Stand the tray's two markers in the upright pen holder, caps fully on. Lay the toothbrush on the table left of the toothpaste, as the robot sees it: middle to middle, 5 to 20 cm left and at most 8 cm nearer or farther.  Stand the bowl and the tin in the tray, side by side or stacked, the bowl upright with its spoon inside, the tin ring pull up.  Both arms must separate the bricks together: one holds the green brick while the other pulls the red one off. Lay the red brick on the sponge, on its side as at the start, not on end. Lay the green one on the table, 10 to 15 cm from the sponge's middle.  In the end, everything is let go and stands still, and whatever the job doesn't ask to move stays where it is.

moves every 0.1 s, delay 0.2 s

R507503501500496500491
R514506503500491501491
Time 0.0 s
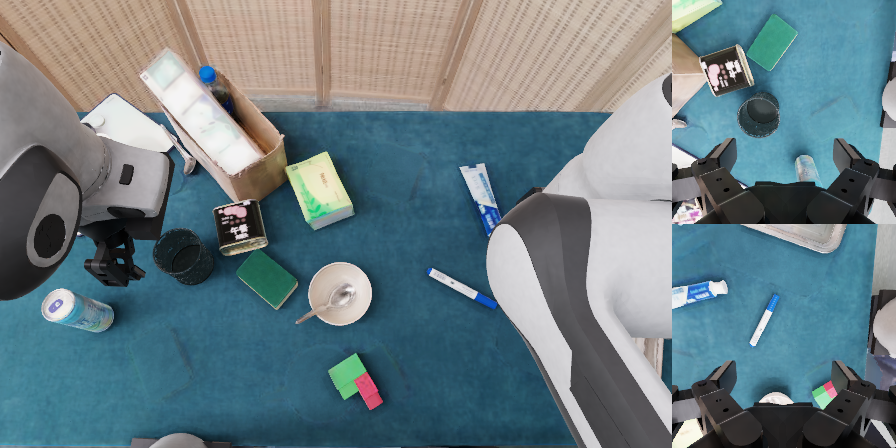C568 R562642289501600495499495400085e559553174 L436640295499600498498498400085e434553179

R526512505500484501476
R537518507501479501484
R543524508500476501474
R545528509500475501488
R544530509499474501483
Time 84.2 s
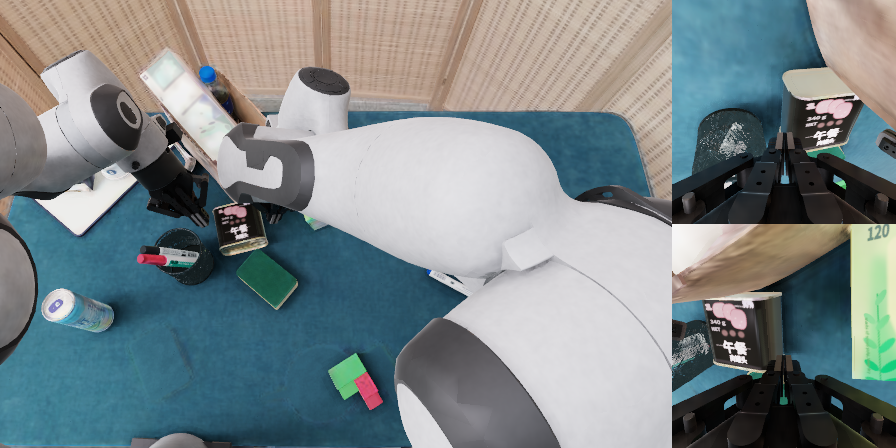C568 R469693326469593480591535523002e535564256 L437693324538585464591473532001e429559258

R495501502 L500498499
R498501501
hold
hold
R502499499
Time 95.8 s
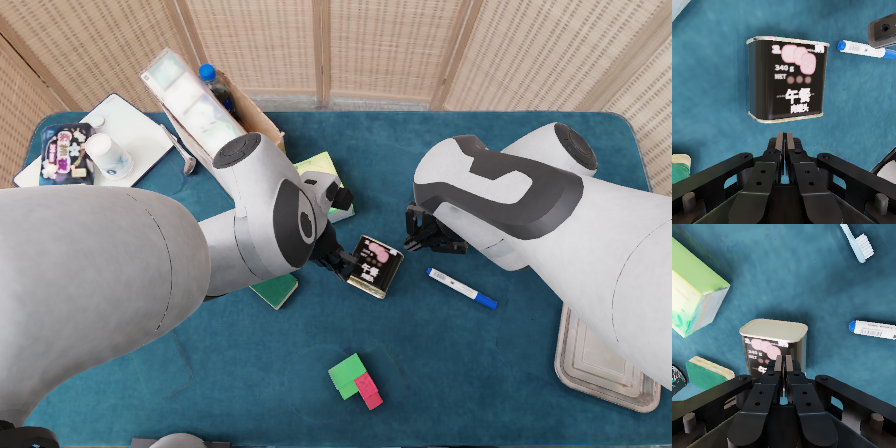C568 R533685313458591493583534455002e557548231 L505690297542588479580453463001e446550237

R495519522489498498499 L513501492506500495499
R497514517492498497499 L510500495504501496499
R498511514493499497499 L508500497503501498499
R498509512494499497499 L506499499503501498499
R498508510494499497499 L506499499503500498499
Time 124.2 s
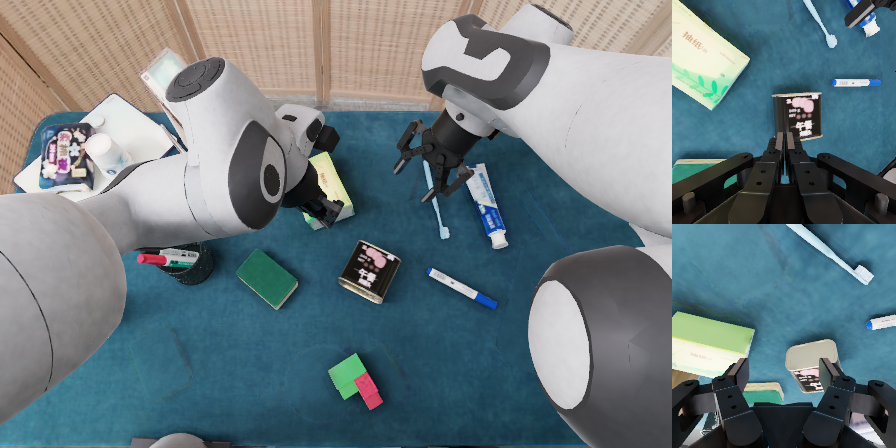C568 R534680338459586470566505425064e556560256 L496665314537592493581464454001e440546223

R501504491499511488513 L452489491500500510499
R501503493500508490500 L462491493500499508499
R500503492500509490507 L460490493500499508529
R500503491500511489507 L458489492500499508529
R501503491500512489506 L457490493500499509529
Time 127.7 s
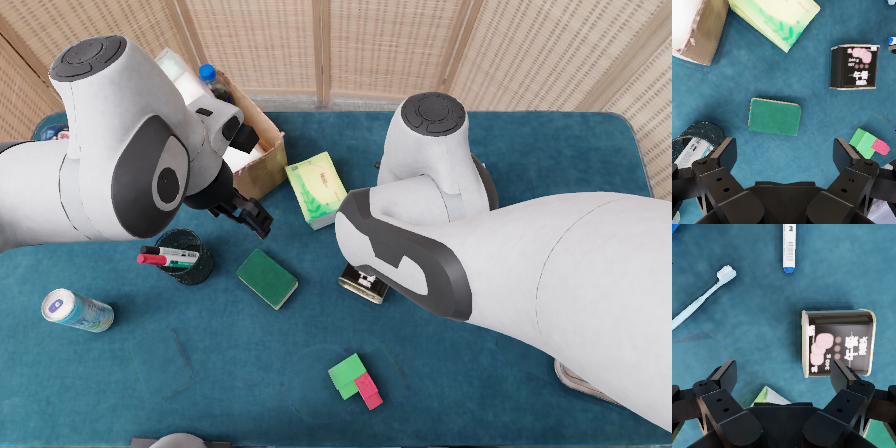C568 R526682319500600500453500412084e553548230 L464656309520598493586479454085e433545205

R500501501498495502486
R500502502497490504486
R500503502495483506465
R501504503493480508478
R502505505491478510462
R503506508490477510477
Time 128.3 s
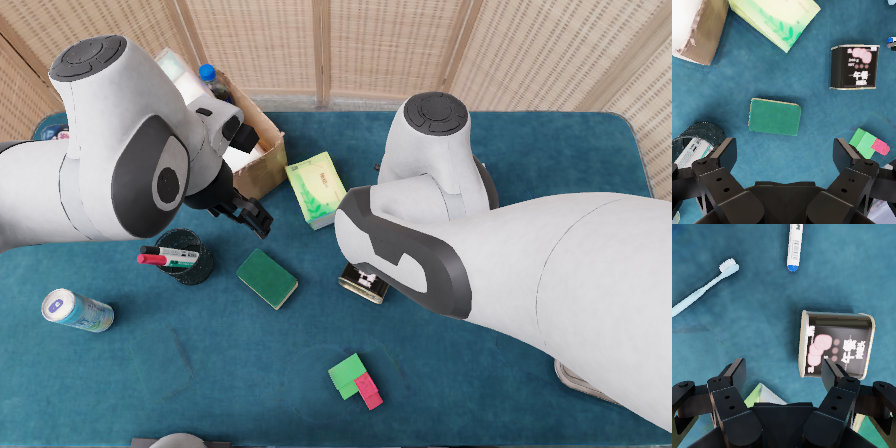C568 R525683319498600499463498407061e553548231 L464656309520598493586479454085e433545205

R502507511490476511469
R500510513490476511484
R498512514491477512478
R497513514491477512490
R496513514492477513486
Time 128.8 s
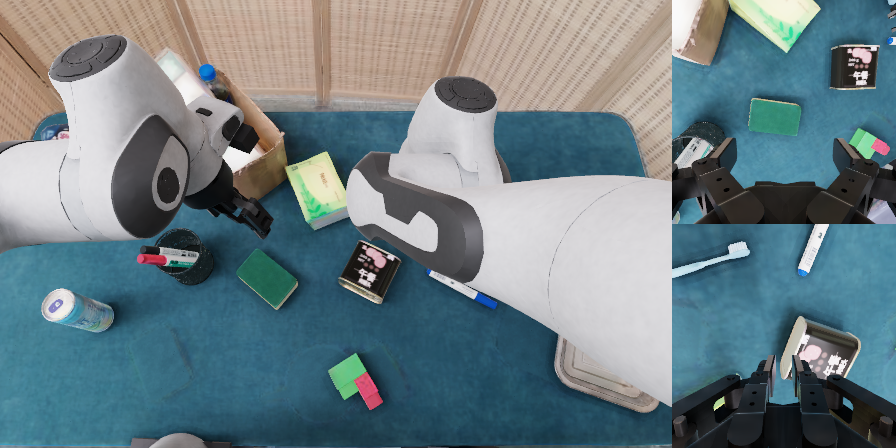C568 R527682318489599489492488401016e553549233 L464656309520598493586479454085e433545205

R495512514492477514494
R494511514492477516494
R494511514492477516500
R494511514493477517500 L505504496501500499481
R494511514493477517500 L511508493501500498481
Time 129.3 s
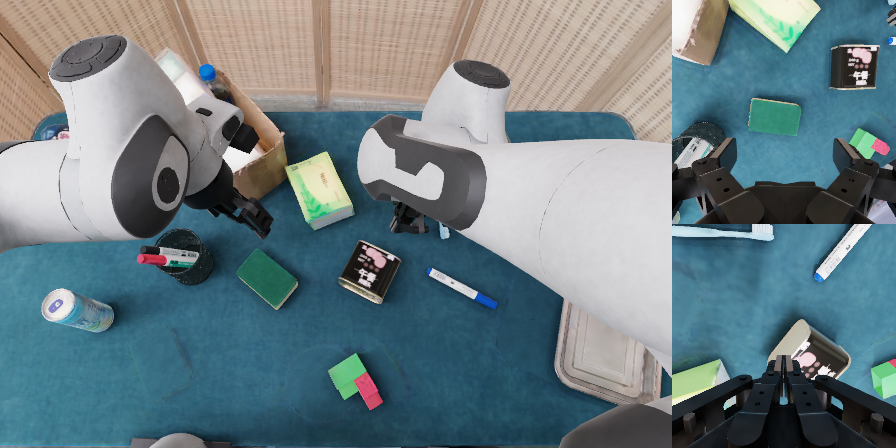C568 R528684319482596478523482404002e552551239 L464656309520598493586479454085e433545205

R493511514494478518499 L521515486501500495460
R492510514494479518499 L531522481501499493460
R492509513495484516499 L530522482501498492462
R492509513496486515499 L532524481501498492460
R491508512496487515499 L533525481501498491465
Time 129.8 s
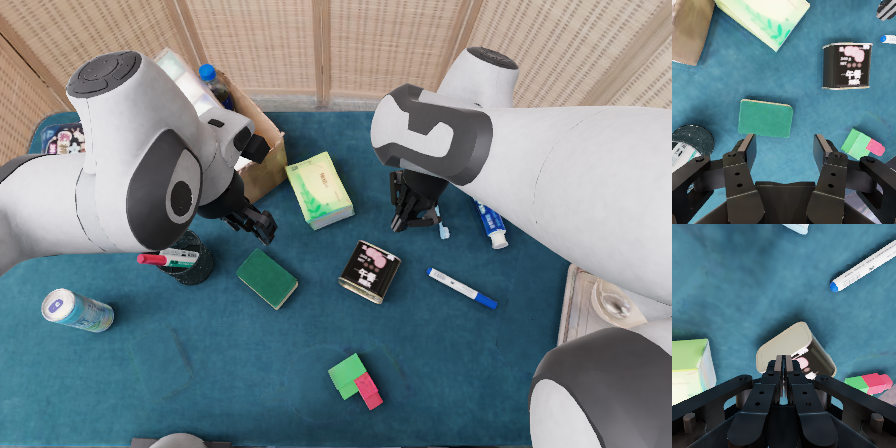C568 R529686320476591467551482416002e552555247 L469659306523597493586476454044e433545205

R491507512496487516499 L536527480501498490474
R491506511497490513499 L527521485501499493488
R492507512497490514499 L526523485500499493500
R491507512497489515499 L529525485500499492500
R491507511497488517499 L534528483499499491500
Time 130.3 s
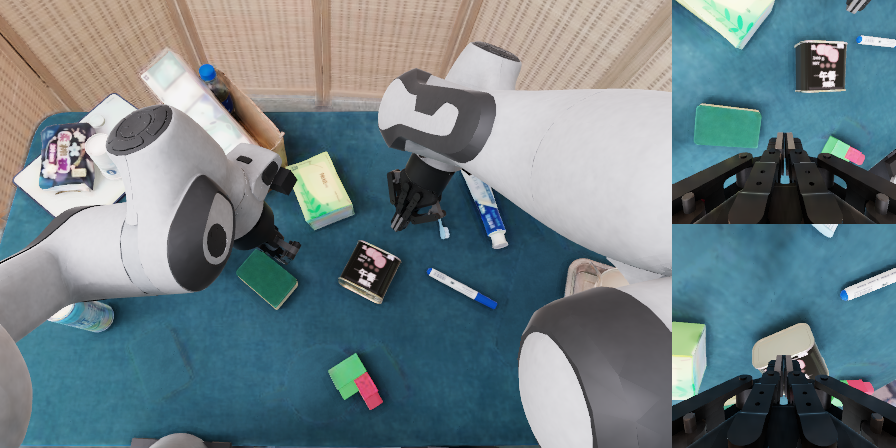C568 R529687321473588461565487425002e553557252 L481667298531595493584469455002e433545206

R492506512497491515499 L525524487499499494498
R492507512497491515499 L525526486499499494498
R492507512497490516499 L528527487499499493498
R491506512497488518499 L532529484498499492498
R491506512497491515499 L523525487499499494498
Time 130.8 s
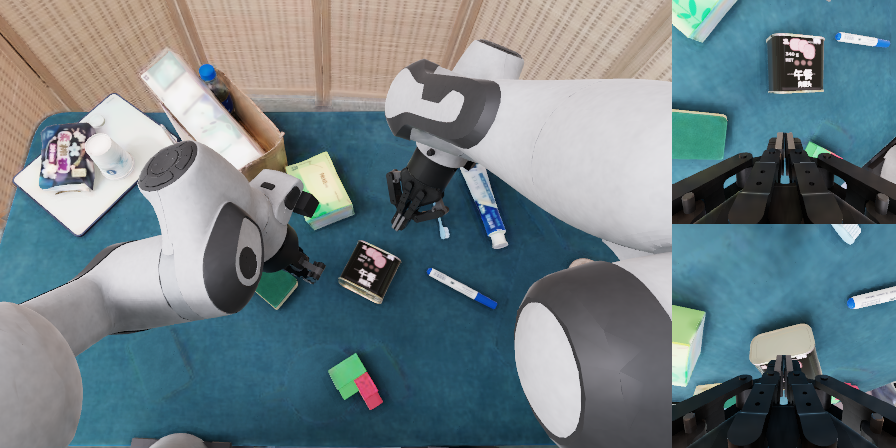C568 R529687322469584456575493434002e553560255 L492673292539592491581461457002e434545211

R490509512498491516499 L521528490498499495498
R490511510498491516499 L520528494499499496498
R489512509498491516499 L520527496499499496498
R490512508497492515499 L520526498499499496498
R490509509497495513499 L515520501
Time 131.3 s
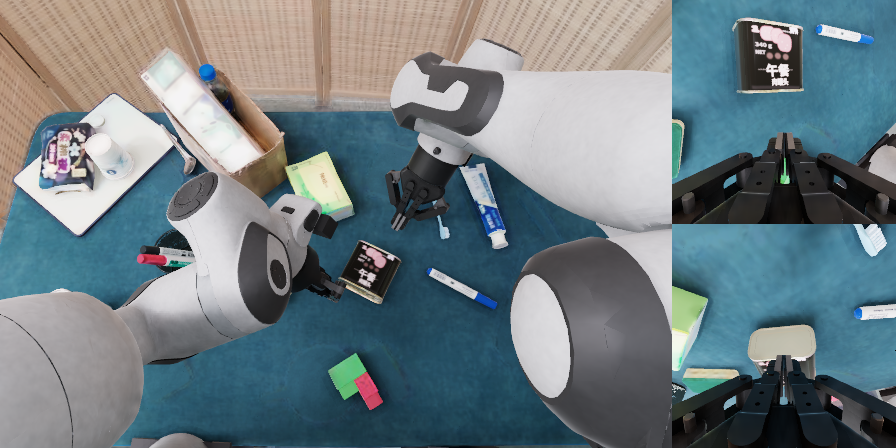C568 R529689322466580450584502446002e555563260 L502682286546588487578453458002e439545218

R489511508497496512499 L511519505
R489512507498497511499 L508517508
R488513506498498511499 L507516508
R489513506498498511499 L507516508
R489513506498498510499 L507516507
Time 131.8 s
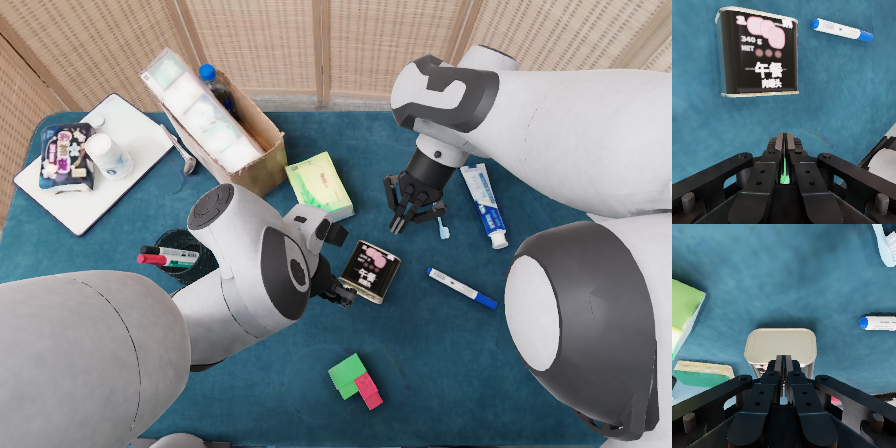C568 R528692321465578448587505450002e555565263 L505687285548586485577450459002e443546224

R490513507499499510499 L506516507
R490512507499500509499 L505515507
R490512508499500509499 L505514507
R490511509500500508499 L504512506
R490509510500501508499 L503509505
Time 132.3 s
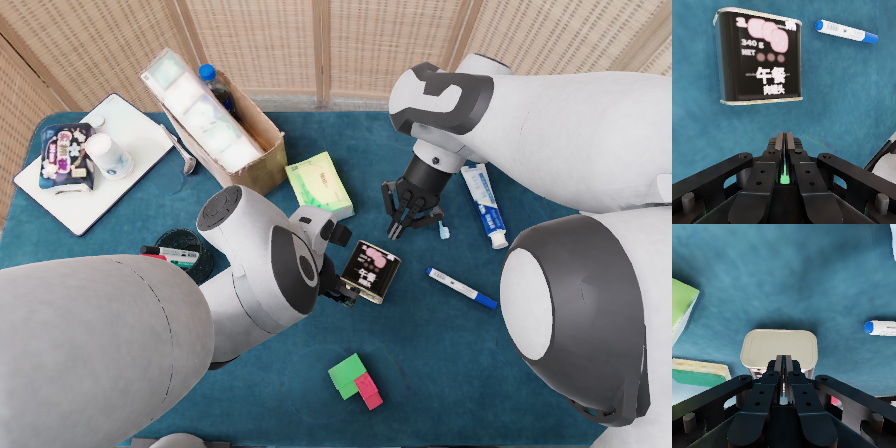C568 R528695320465576446588507452002e555566264 L507690286548586485576450459002e446547228

R491508510500501508499 L502507505
R491507511500501508499 L502506504
R492507511500501508499 L502505504
R492507511500501508499 L501506504
R494507510500501506499 L501505503
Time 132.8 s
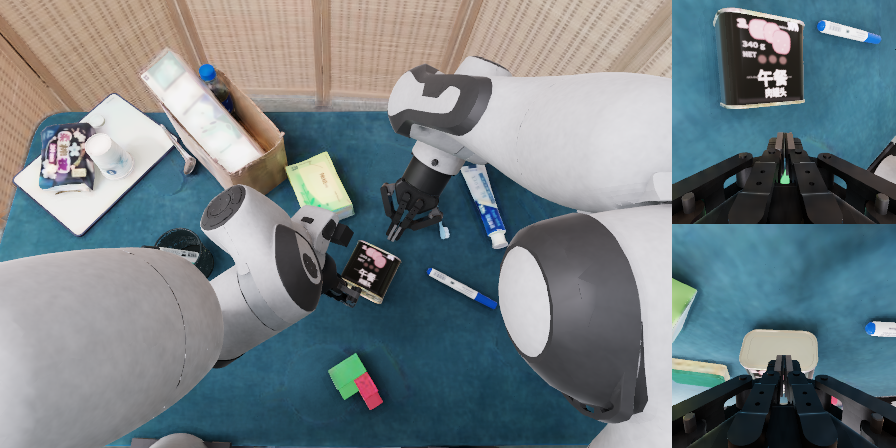C568 R527695319464576445588508453002e555567265 L507691287548586485576450459002e447548230

R496506507500500504499 L500505502
R497503504 L500503502
R498499501
R498496499
R499495498 L500498501
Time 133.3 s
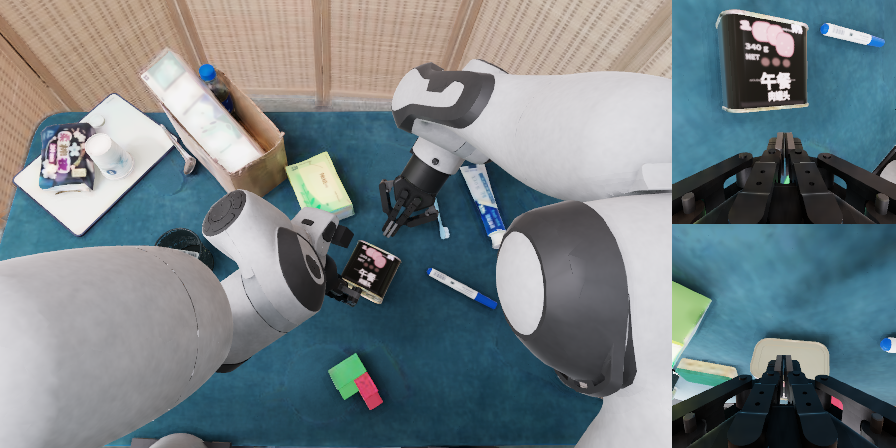C568 R525698322459574446587513452002e556570268 L508693288548587487577451459002e448548232

R500495497 L499498500
R501496497
R501497497
R501497497
R502497498
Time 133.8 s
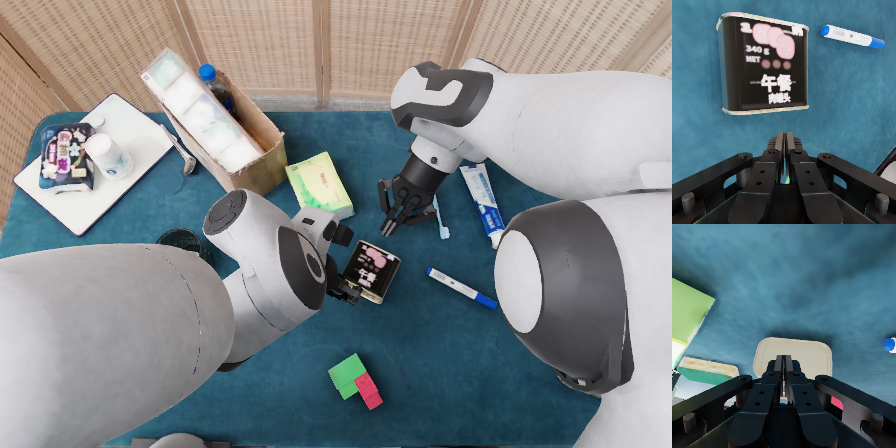C568 R525698323459573446587513452002e556570268 L508693288549586487577451459002e449549232

R501497498
R502497498
R502498497
R502499497
R502500497
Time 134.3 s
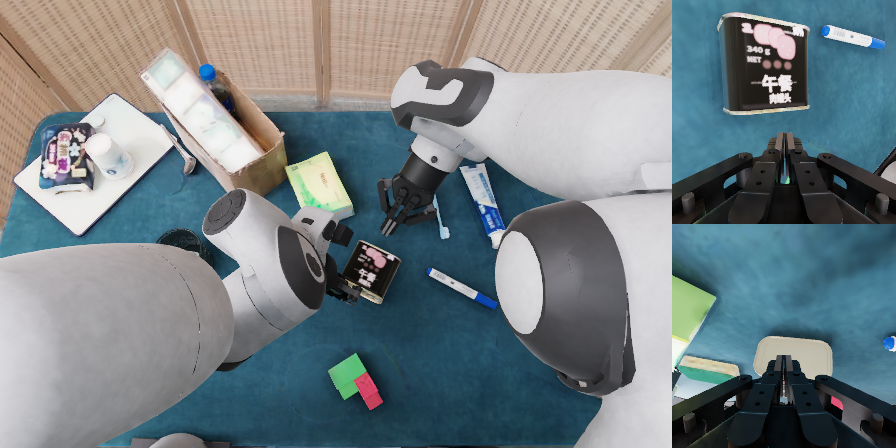C568 R525697323459573446587514452002e556570268 L508693288549586487577451459002e449549232

R501501497
R500501497
R500501498
hold
hold
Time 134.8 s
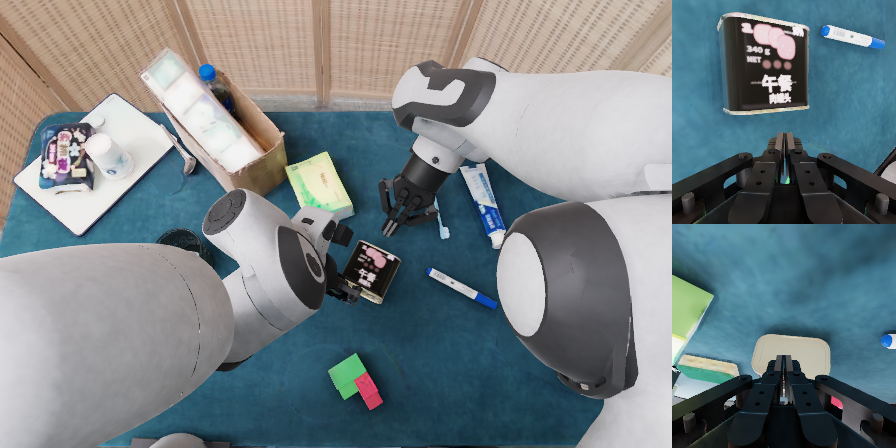C568 R525697322459573446587513452002e556570268 L508693288549586487577451459002e449548232

hold
hold
hold
hold
hold
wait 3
